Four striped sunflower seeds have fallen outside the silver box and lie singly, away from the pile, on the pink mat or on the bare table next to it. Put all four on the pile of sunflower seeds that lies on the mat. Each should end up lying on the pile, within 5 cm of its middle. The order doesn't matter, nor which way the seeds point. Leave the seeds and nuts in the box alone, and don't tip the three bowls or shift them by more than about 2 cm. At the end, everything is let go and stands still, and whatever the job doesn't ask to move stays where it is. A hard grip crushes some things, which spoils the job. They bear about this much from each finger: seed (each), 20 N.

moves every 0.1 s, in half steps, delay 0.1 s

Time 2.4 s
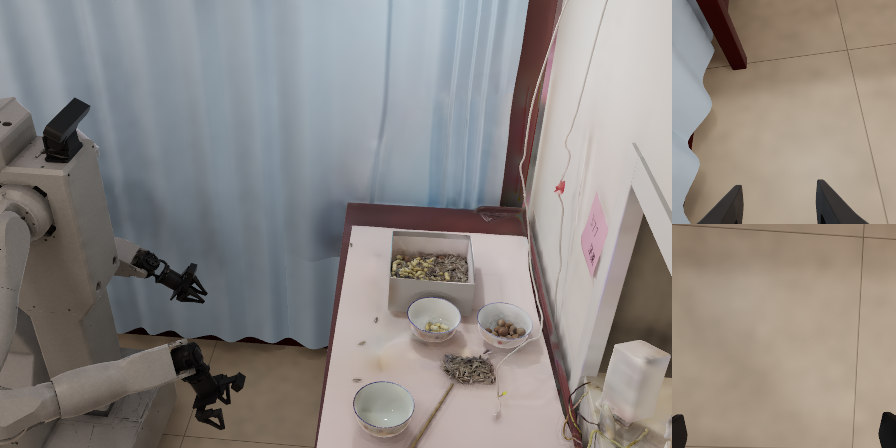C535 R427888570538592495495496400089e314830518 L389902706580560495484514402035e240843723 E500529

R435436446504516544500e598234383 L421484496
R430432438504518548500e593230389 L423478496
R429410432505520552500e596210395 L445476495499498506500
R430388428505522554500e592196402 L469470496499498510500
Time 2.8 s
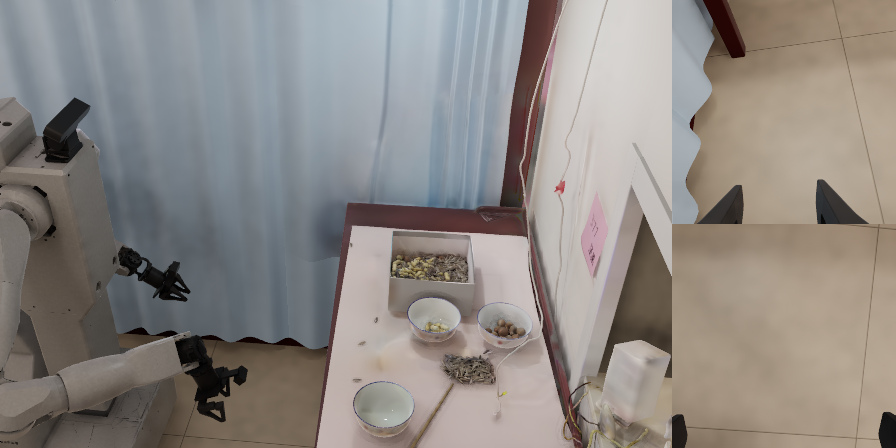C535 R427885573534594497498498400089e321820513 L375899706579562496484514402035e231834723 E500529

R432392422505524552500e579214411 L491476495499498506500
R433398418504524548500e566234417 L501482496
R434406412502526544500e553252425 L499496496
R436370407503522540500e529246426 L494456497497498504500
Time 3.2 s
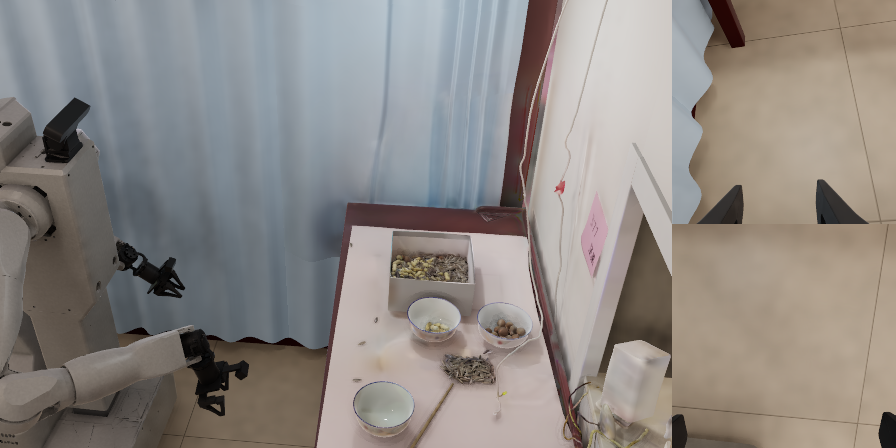C535 R426882575529596499500499400089e327811510 L374896706577563496484513402035e229831723 E500529

R440420411501526538500e533286441 L498498496498498500500
R446386412502522534500e515282444 L499462496498498500500
R453400417501526536500e517302456 L492480499e504456503
R456376421506518528500e495316458 L496424497497498504500e497436506
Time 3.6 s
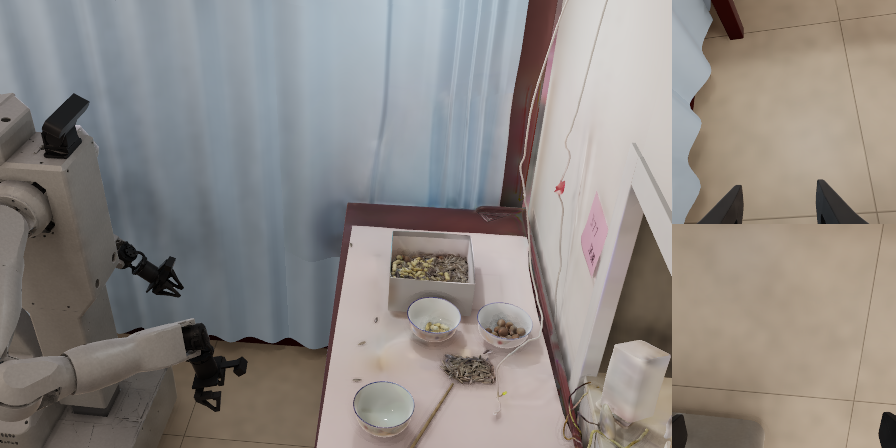C535 R423875573522598499499499400089e330797506 L373894706576565496484512402035e229827723 E500529

R465394430505518526500e496338468 L497436494
R474418439503518522500e501366480 L499460494
R484444456499516522500e511396493 L499486496
R494428470501506510500e497418494 L494450497499500506500
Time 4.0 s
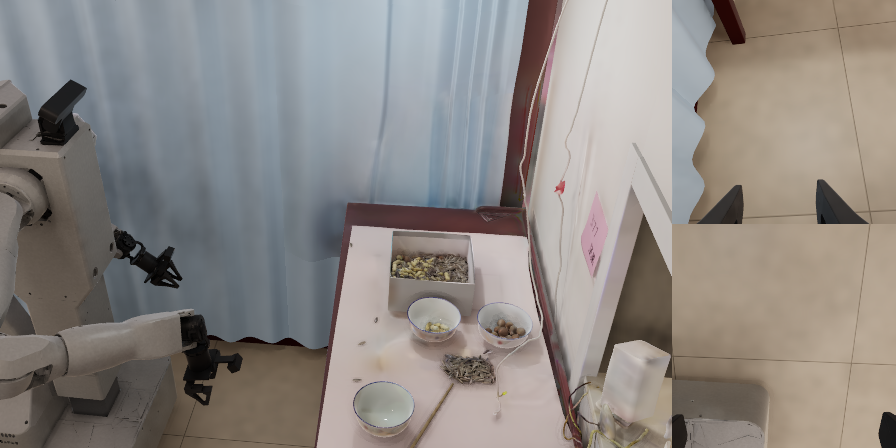C535 R418862565509600500490501401089e331777503 L372887706574567496485511402035e229817724 E500529

R507434489501500504500 L497442494
R503458506502500504500 L503454494
R492490503498504512500 L499488496
R486460504503498508500 L494450497499498504500
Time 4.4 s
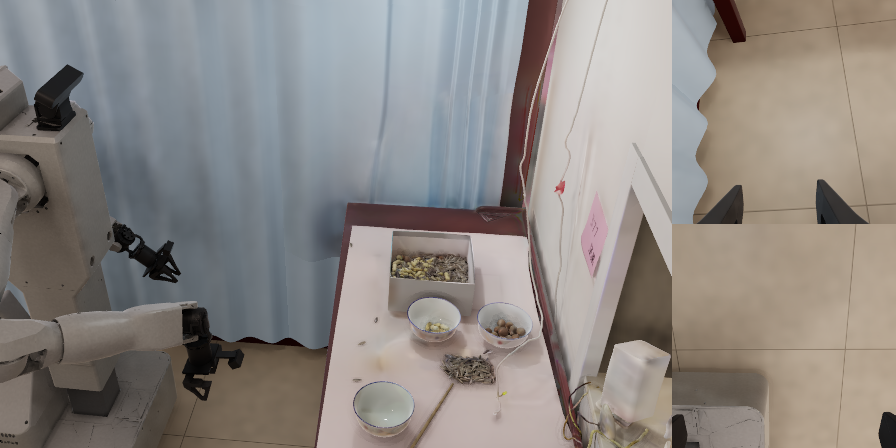C535 R420854562508600500488501401089e331767503 L372880706573568496485511402035e230809724 E500529

R493454507503498506500 L497442494
R502462504501500504500 L503456492
R500484498495504511500 L498488496
R498450502499500504500e509438505 L491454495497498506500e504434499
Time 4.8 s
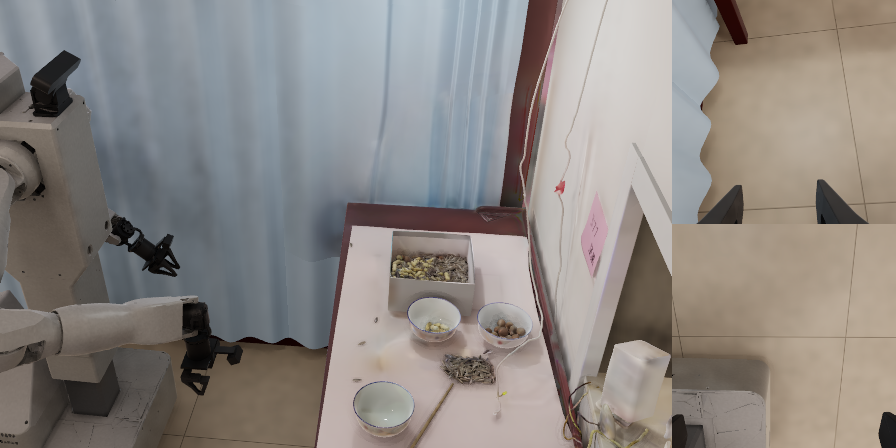C535 R419849562504600501489501401089e332760504 L372875707572569496485511402035e231800723 E500529

R497450508499502508500e513434510 L495450495e508426499
R501418506500500500500e502418502 L499412492497500504500e502416500
R502438500497504506500e509424507 L493444495e506420497
R502416500500500500500e502414502 L493420495499498504500e500414498
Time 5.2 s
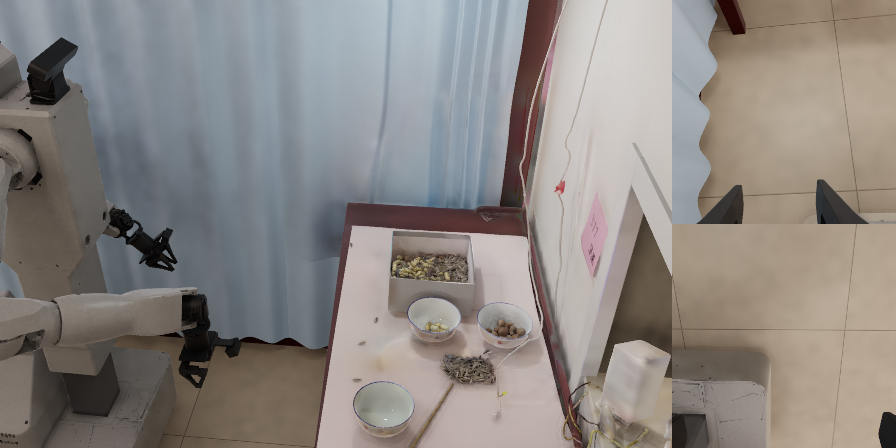C535 R417842564503600501490502401089e332754504 L371866706569572496485509402035e231793723 E500529

R504436499498502502500e511424507 L494442497e505420495
R500460502497504508500e520432514 L498462496e509426495
R496444499497500504500e511422507 L494442497499500504500e505420495
R497448504499502508500e513430510 L491452495499500506500e507422495
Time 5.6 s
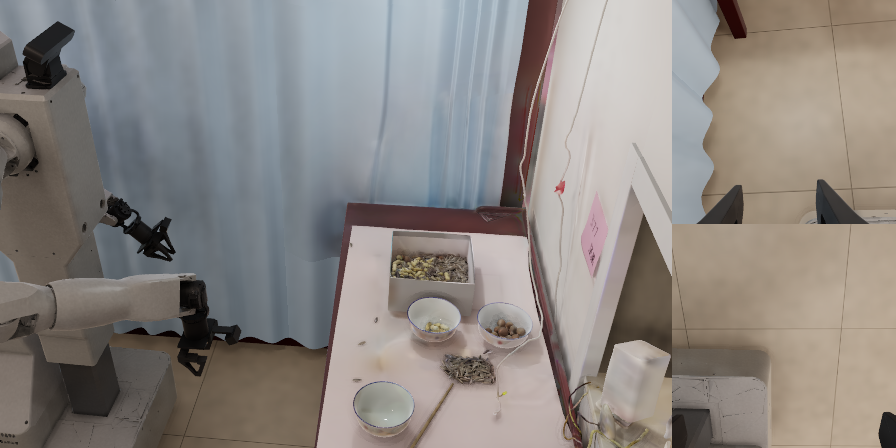C535 R418832563503600501488501401089e332743504 L370858706568574496485508401035e231783723 E500529

R499418506500498500500e504416501 L497414492497498504500e501416496
R504436501497504506500e511424509 L494442497497498504500e505422495
R500418500498500500500e502414502 L493418495497498506500e501416496
R500438500497504508500e509426507 L496442499e507422495
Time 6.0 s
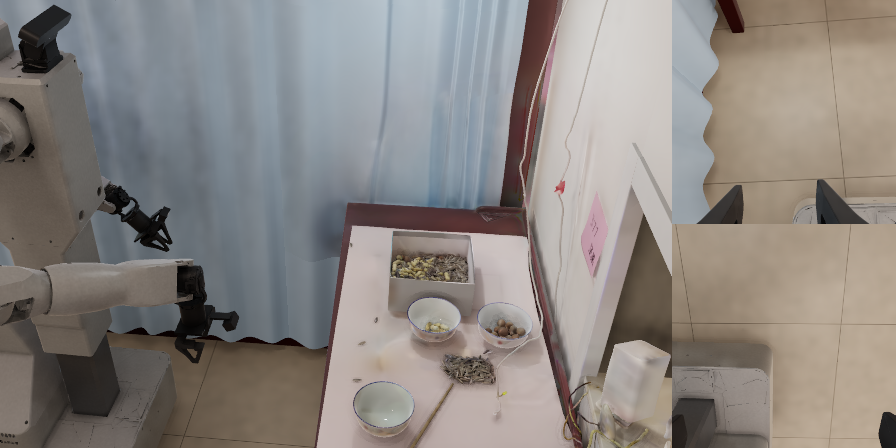C535 R418821564503600501489502401089e332733504 L369847706565576495485506401035e231773723 E500529

R498418502500500500500e502418502 L496418497499498504500e501416496
R500440502499502504500e509426507 L496442497e505422495
R498462502497504508500e518436514 L498464496e509426495
R502440500499502504500e511426509 L496442497497498506500e507422495
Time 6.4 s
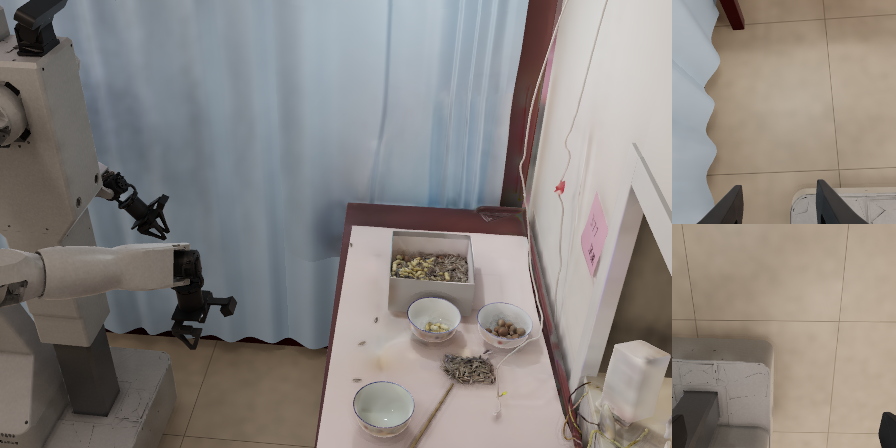C535 R418811563504600501489502401089e332723504 L369837706563578495485505401035e231763723 E500529

R497446506499502508500e513430510 L494448497499498506500e507424495
R497422506500498502500e504418503 L501412494496498502500e501418494
R498442500497502508500e511424509 L496442497e505422495
R498420500498500500500e504414501 L494420499499498506500e501416496
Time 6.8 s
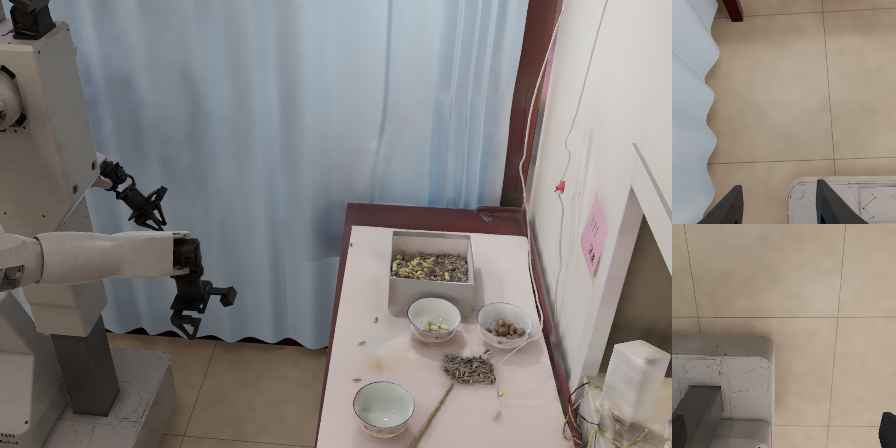C535 R418802564503600502489502401089e332714504 L367828706560580495486504401035e232754723 E500529

R500436502497504506500e511424507 L496442497e505422495
R502414502500498500500e504416501 L494420497497500506500e501416496
R502438500499502504500e511426509 L494442497e506420497
R500462502497504508500e520436514 L498462498e510426497
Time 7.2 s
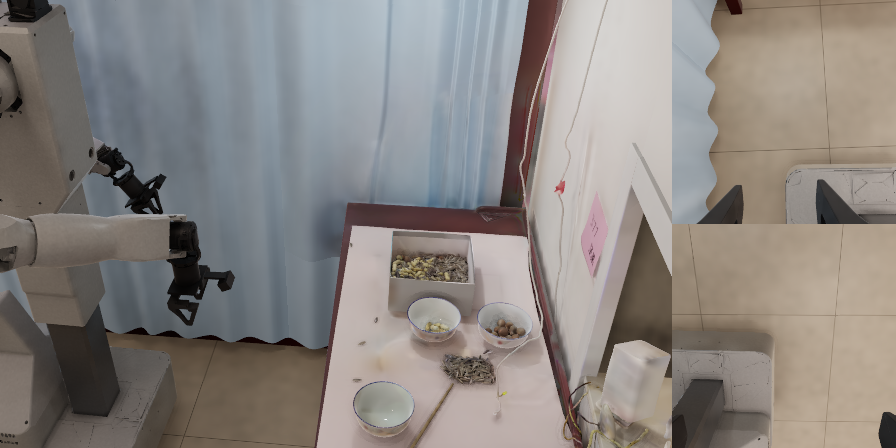C535 R418790564504600502489502401089e332703504 L366818706556583494486503401035e232744723 E500529

R498444500499500504500e511424507 L496442497499498504500e505420495
R497448506499502508500e513430510 L493448495e507424495
R497422506500498502500e504416501 L499414492498498502500e501418496
R498440500497504506500e511422507 L496442497e506422497
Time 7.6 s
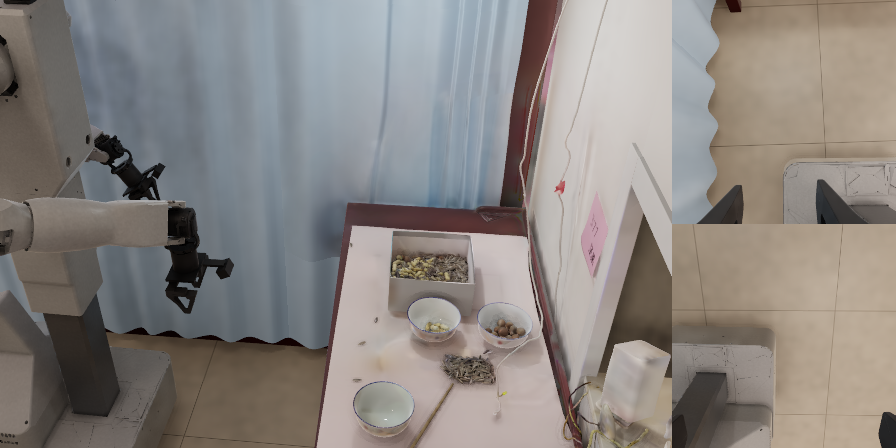C535 R418782564503600502489502401089e332694504 L365809706554584494486502401035e232734724 E500529

R500418500498500500500e504412501 L493422495497498506500e504418498
R502436502497504506500e511422507 L495442495497498504500e508422499
R502460502497504508500e513444508 L499462494e506442497
R502482500497504508500e513466508 L500486498e506460497
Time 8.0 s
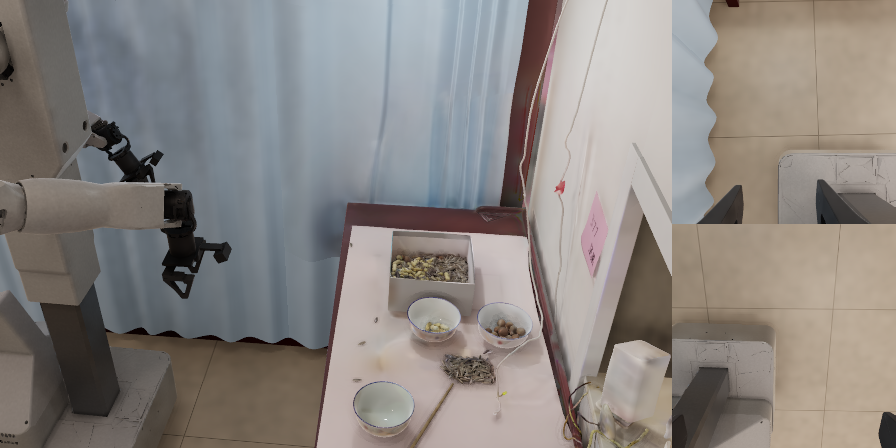C535 R418772564503600501489502401089e332684504 L364799706552585493487500401035e232725723 E500529

R499490506499502506500 L498492496
R493494509e500494500 L501486494e500494498
R495498505e498504496 L501490494e498506498
Re495506495 L501498496e498512498
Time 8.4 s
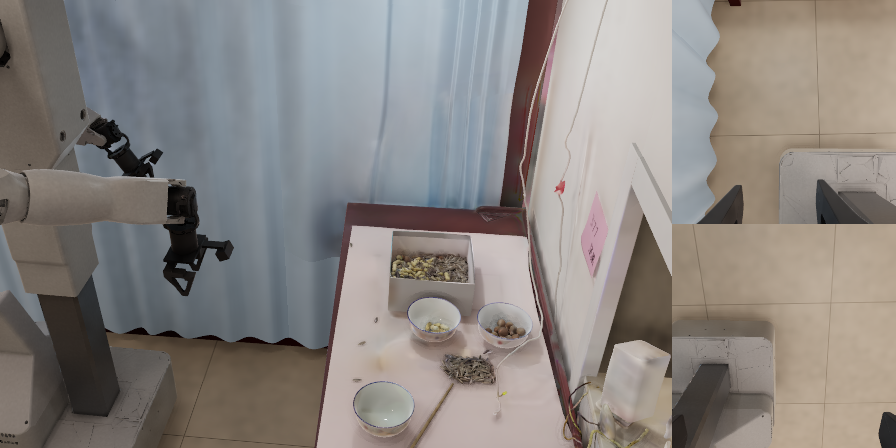C535 R418770563501600501487501401089e334679506 L364798706551586494488500401035e233719723 E500529

Re495510495 Le496518499
Re495512495 L500504498e496520501
Re495512495 Le496518501
Re493510493 Le496518501
